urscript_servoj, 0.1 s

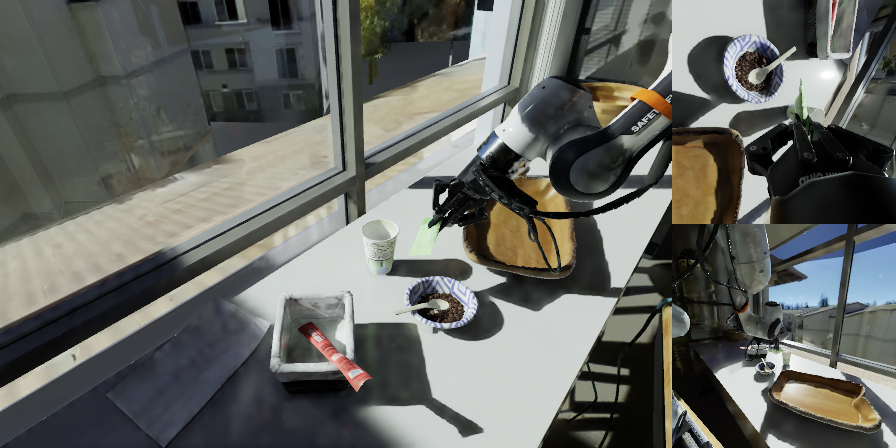R joints -94 35 69 -143 -46 176 75, 551 -92 172, 51 24 -83, 75 34 56, 13. Camera 333 566 645, 48 -67 -56, -83 -55 -7
servoj([-1.6387, 0.6078, 1.2039, -2.5039, -0.7981, 3.0770, 1.3134])
rq_move(218)

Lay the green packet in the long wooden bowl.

servoj([-1.8165, 0.8244, 1.2949, -2.4502, -0.8022, 2.9494, 1.0952])
rq_move(255)
